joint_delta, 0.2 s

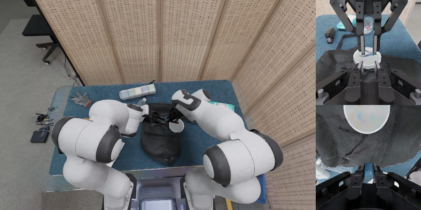R joints 8 -12 4 -154 54 134 14, 379 -69 181, -3 57 -82, -100 -4 1, 16. L joints -23 0 4 -151 -90 131 100, 377 -27 156, 3 -82 -57, -100 -4 0, 24. Camera -96 2 1160, 51 0 -86, 0 -100 0

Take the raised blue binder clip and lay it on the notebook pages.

R500499500500500497500490 L499500499501498500501500
